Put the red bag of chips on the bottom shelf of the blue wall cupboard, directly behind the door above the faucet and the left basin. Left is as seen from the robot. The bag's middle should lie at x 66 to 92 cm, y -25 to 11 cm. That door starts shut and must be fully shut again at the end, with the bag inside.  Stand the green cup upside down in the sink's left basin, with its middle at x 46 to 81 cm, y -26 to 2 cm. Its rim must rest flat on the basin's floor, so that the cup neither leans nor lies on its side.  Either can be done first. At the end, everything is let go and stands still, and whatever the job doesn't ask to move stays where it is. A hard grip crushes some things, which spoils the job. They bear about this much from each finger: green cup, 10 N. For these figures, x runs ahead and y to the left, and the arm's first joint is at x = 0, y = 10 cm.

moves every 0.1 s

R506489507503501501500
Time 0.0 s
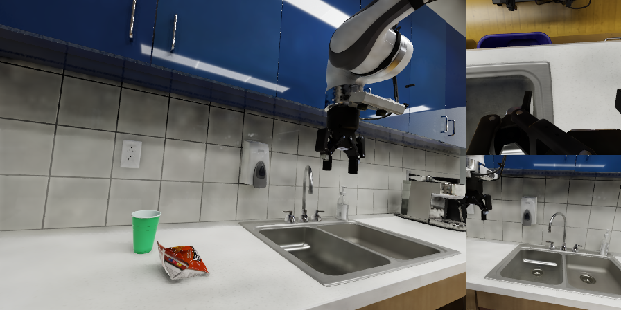C496 R571500373499600496407497463088e619417265

R513479514505501501500
R524461525510502502500
R533446534513502503500
R540435540517502503500
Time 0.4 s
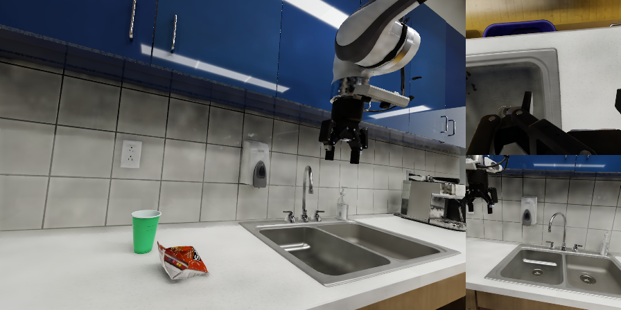C496 R577491379496600504406498465088e620418264

R544430542518503503500
R545429544520503503500
R544430545521503503500
R543431546522503503500
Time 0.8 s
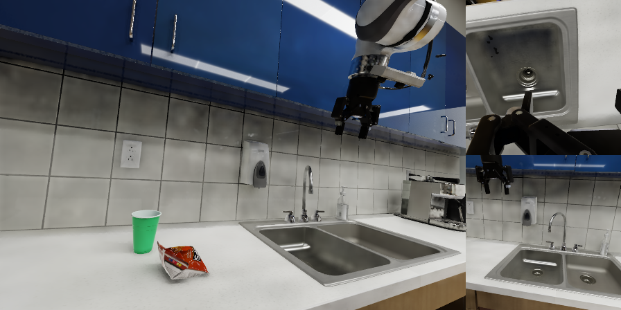C496 R589470393492597524405500470088e621419260

R543432547523503503500
R543433547524504503500
R544433547525504503500
R544432546525505503500
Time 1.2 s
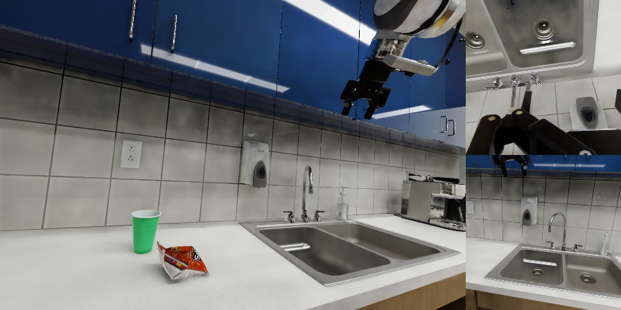C496 R600450407489587548403501476088e622420259

R544431545526505503500
R545430543526506503500
R545430542525506502500
R545430541524506502500
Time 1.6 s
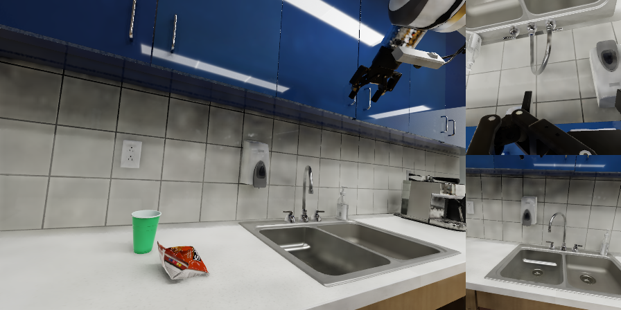C496 R613430419489570570401501483088e623420259

R545430542524505502500
R543432542522505502500
R541434542521505503500
R534441541519504503500
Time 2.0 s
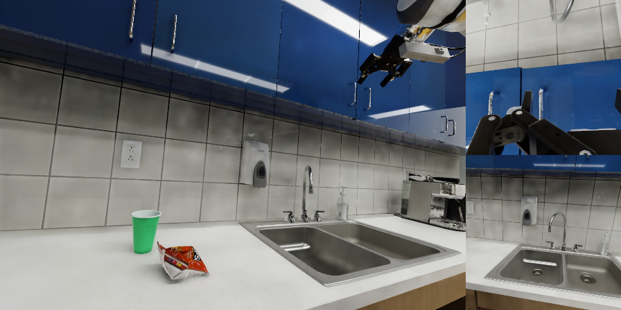C496 R625412428492554584401501490088e623419263

R528447540517503502500
R520461538513501501500
R515471536510501500500
R509481527506500499500
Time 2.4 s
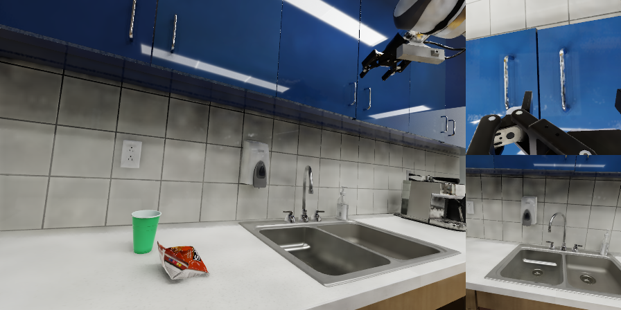C496 R633400438494540592400499494088e624416270

R504487518504499499500
R501490511
R501491506
R501492504
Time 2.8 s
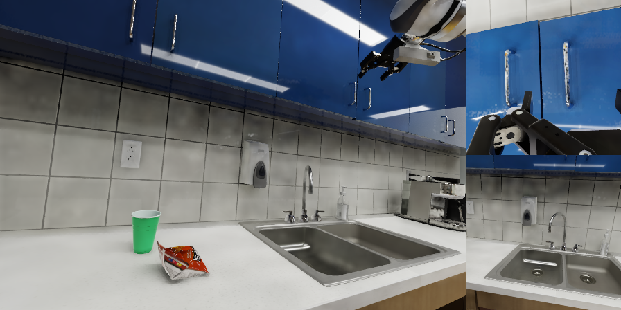C496 R634399441494538592400499494088e624416273

R501493504
R500495504
R500498504
R500499503
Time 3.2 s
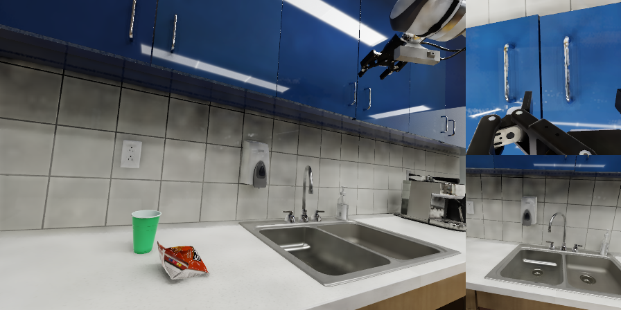C496 R634397442493537593400500493088e625416274

hold
hold
hold
hold
hold
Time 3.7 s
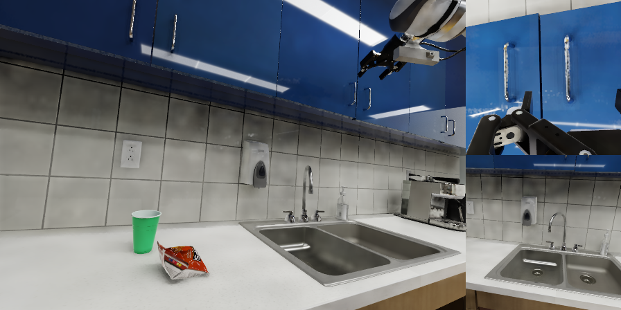C496 R634397442493537593400500493088e624415275

R499505506499500500481
R498510514499500500481
R496516524500500500460
R495520532500501500467
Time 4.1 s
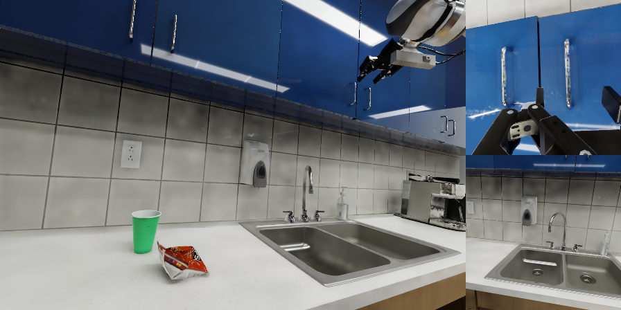C496 R633400446493537592400500493060e624415278

R495521538500501500472
R496519541500501499482
R498514538500500499491
R499510533
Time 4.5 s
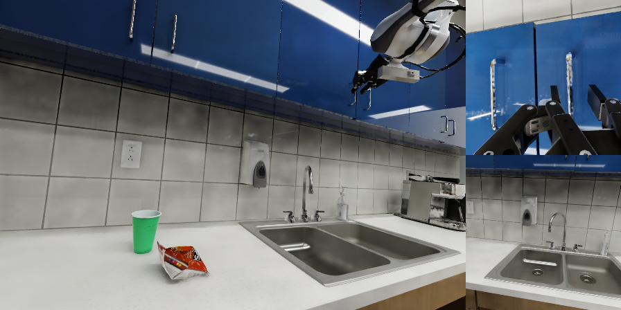C496 R631407457493538592400500493037e622414286

R501504521
R501500512
R502497504500501500463
R502497501500501500463
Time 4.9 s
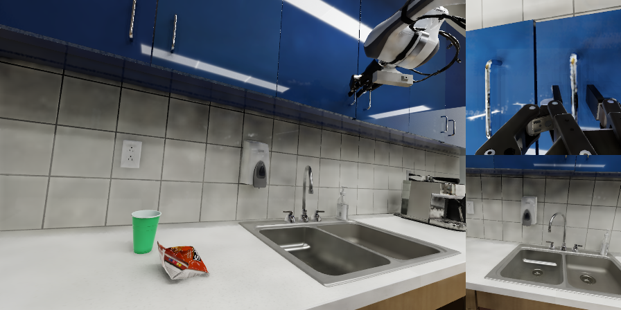C496 R631407461494537592400500493028e621413291

R502498500500500500467
R502500500500500501477
R501501500500500501486
R505502498499501500492
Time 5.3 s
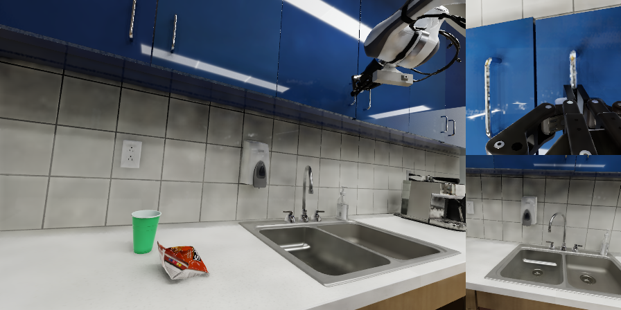C496 R631407461493537593400500493009e621413291

R505502498499501500492
R505502498499501500492
R505502498
R505502498
R505502498
R505502498
R505502498
R505502498
R505502498
R505502498
R504502498
R504502498
R504502499
R504502499
R504502499
R504502499
R504502499
R504502499
R504502499
R507502492
R509502486500503500492
R513502474500505500492
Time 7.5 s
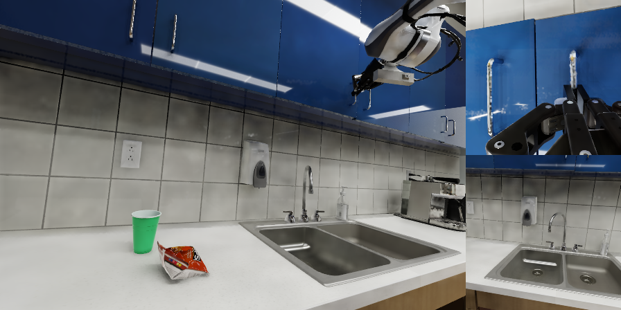C496 R632407459495538592400500494009e621413289

R516502463500506500492
R518502450501508500492
R519502439501509501492
R518502430501510501492
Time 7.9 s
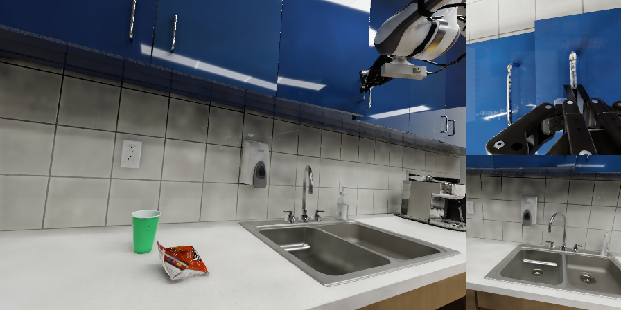C496 R635407448502539592400500502009e620414278

R516502423501511500492
R512502419501512500492
R509502417501512500492
R504502417502512500492
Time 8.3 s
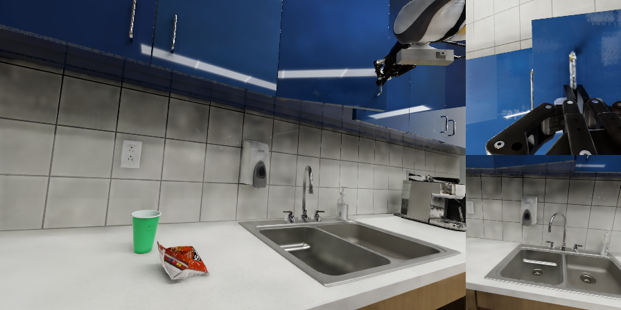C496 R638407428512539591401500514009e614419260

R500502417502512500492
R495502418502512499492
R491502418502512499492
R487502420502512499492
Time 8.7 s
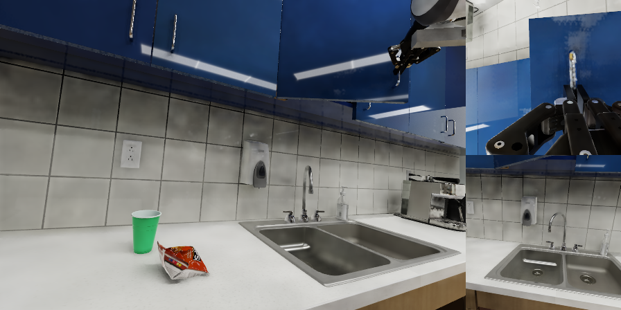C496 R636407407523539589403500526009e604428243

R483502421502512499492
R478501422502512499492
R475501424502511499492
R472501429502511499492
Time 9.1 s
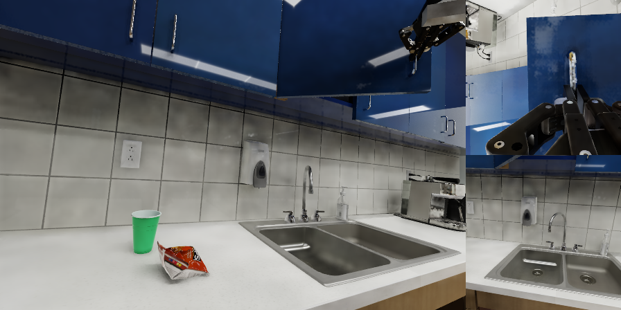C496 R630407386534539585407500537009e593442230

R470501433502510499492
R470501441502509499492
R471501448502508499492
R474501457502507499492
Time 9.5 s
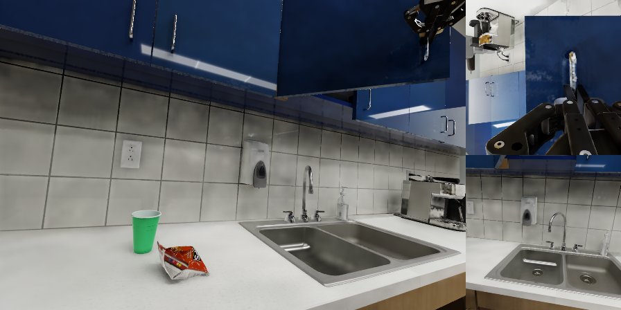C496 R622407370543539581412501547009e586455223

R476501463502506499492
R480501470502504500492
R483501475501503500492
R488501483
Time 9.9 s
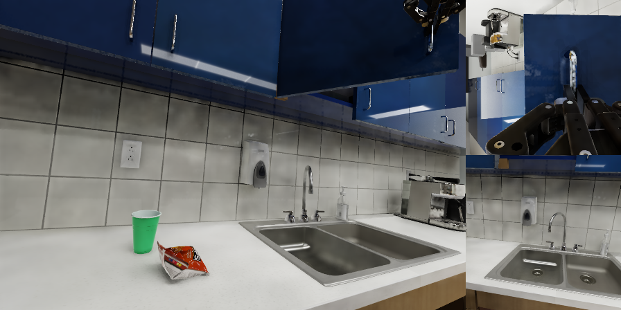C496 R616407362548537579414501552009e583461220

R493501488
R496501492
R497501494
R497501494
R497501494
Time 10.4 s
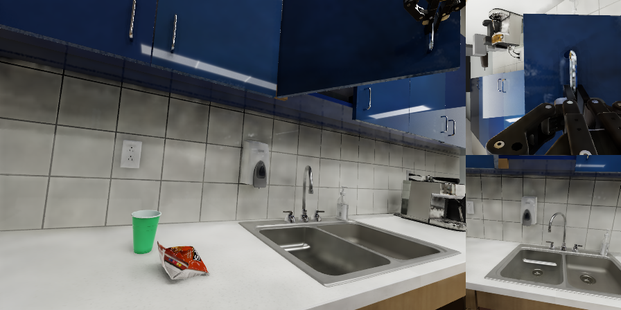C496 R615407361549537579415500552009e582463220

R498501494
R498501495
R499501496
R500501497
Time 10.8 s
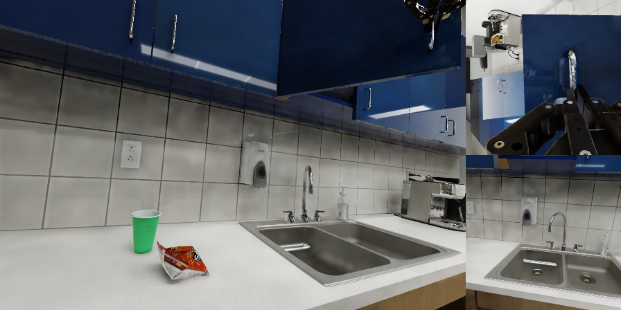C496 R614407361548537579415499552009e582464220

R501501498
R501501498
R501501498
R501501498
R501501498
R501501499
R501501499
R501501499
hold
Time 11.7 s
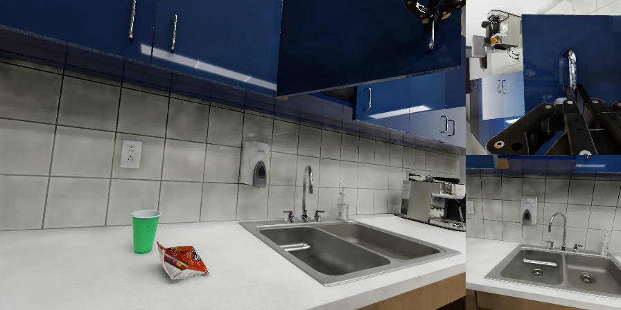C496 R614407360548537579415499552009e582464220

R501501499499500499536
R501501499499500499536
R501500499500499499534
R497498502501498499524
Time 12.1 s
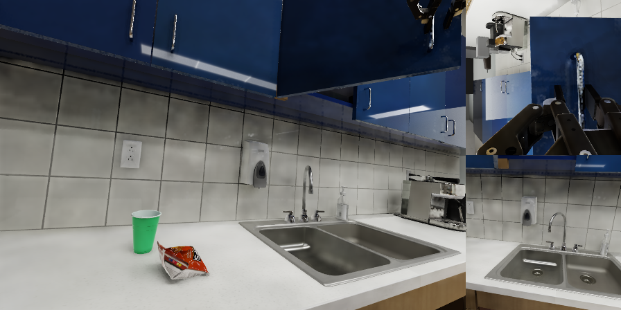C496 R616407359550538578415500553033e581465220

R495499505501498500515
R495499506501498500506
R495500506
R495500506
R495500506
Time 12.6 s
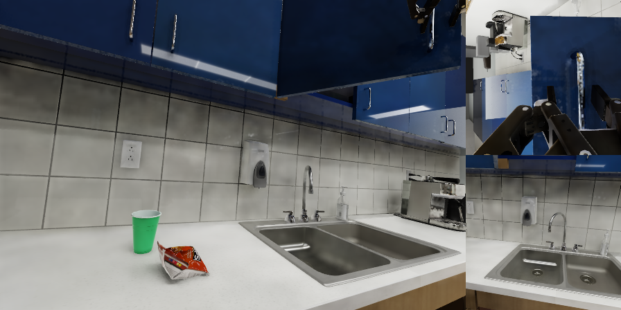C496 R616407359549538578415500553044e581465220

R496500506
R496500505
R497500504
R499500503
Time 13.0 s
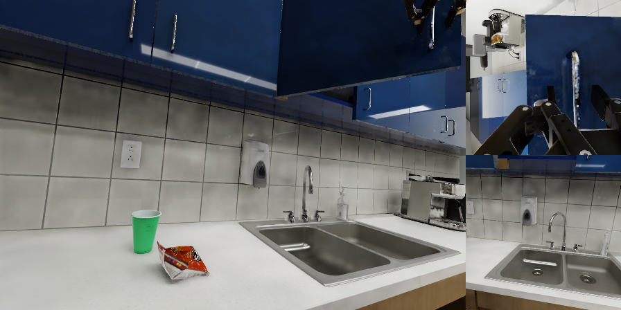C496 R615407360548537579414500552044e582465219

R491500494499498500500
R483499486498496500500
R467510484495490499500
R455521481491484497500
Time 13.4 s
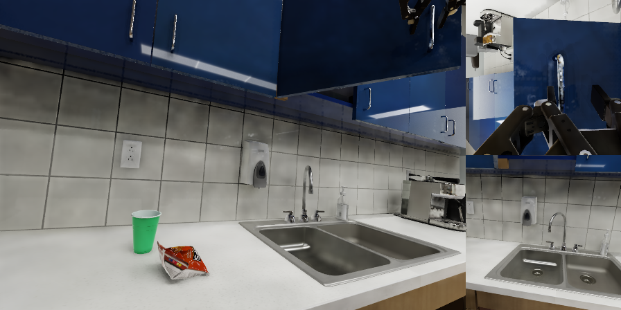C496 R609408359543538582411502546044e586465218

R445539486487477496500
R436553493484471495500
R436565501483468494500e574502489
R440571506482467493500e576494496
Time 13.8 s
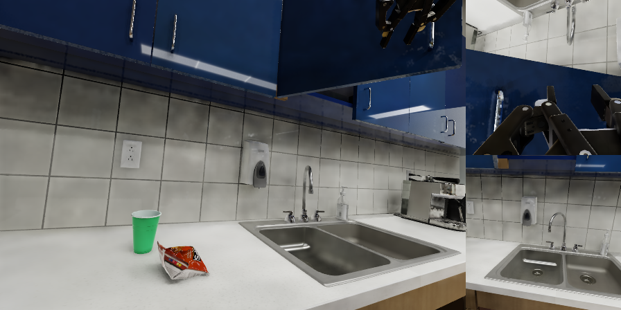C496 R590422359521548585402511518044e601466215

R443574511481467493500
R444574516481466493500
R445572521481466493500
R447571525481466493500
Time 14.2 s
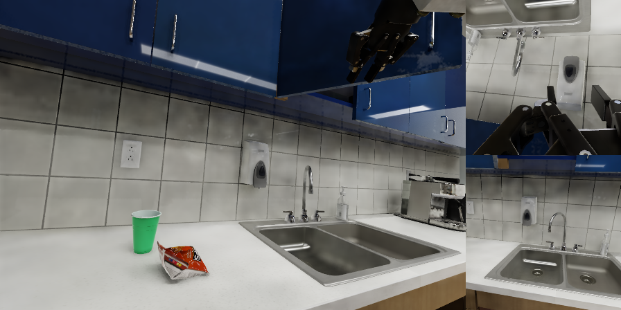C496 R572444363497563577404518481044e621460218

R448571526481466493500
R447571526480466493500
R447571526479466493505
R447572525479466493505
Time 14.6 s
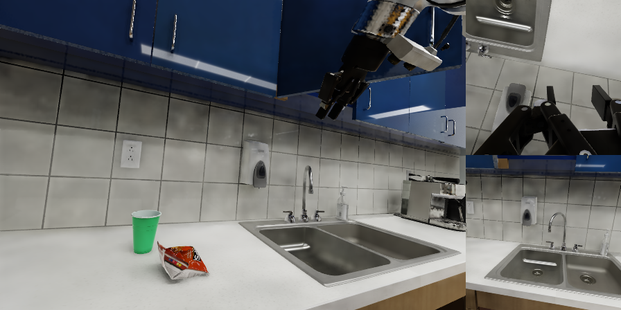C496 R556467369478578559418518446047e631443232

R448573524478466492509
R448574523477466491505
R448573521475466490511
R447571521474466489507
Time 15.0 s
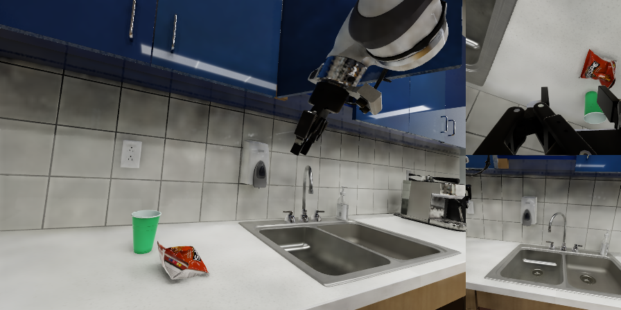C496 R542491373470591530443509418059e631424257

R445569522473466488507
R444569522472465487500
R439563525471465488500
R433557530472466490500
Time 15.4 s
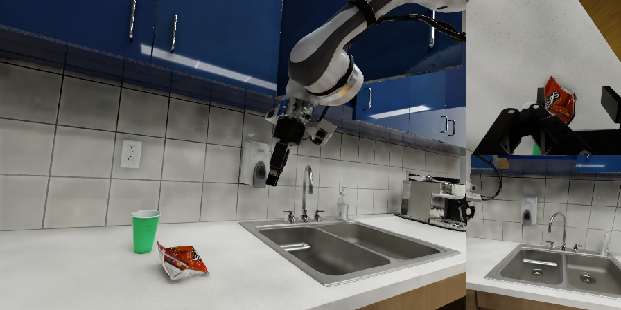C496 R526512375477597495475489404064e613414289

R426547538474467495500
R422540544476468498500
R421533547478470501500
R423528548480471503500
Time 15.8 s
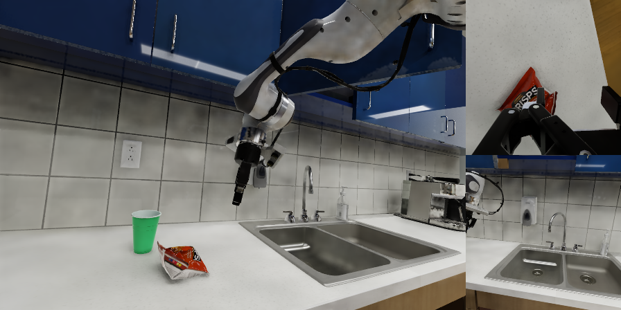C496 R504527383485593467505467406064e584421317

R429522545482475504500
R435518543484478506500
R446510539487482506500
R456505535490485506500
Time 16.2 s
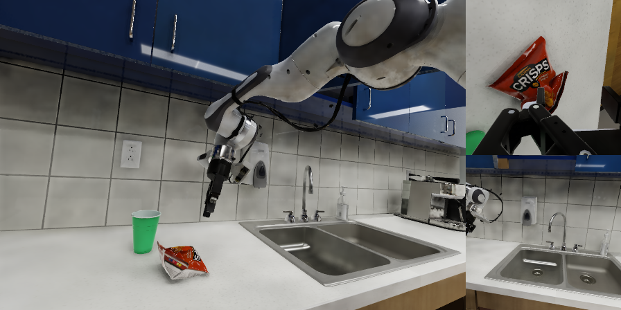C496 R485537390490586450526454415064e566442336

R468503526492489505500
R476504518494491504500
R487500513496494502500
R495494511497497501500
